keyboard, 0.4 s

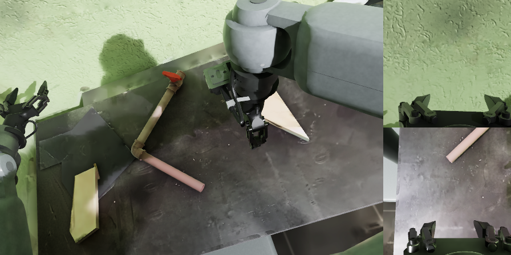R -17 634 255, -10 99 -10, -30 7 95, 63. L -596 600 445, -11 25 96, 99 0 12, 89. Camera 854, -20 89 41, 97 22 0

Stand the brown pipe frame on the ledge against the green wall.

R> a41 f20 w23 q7 l2 x1
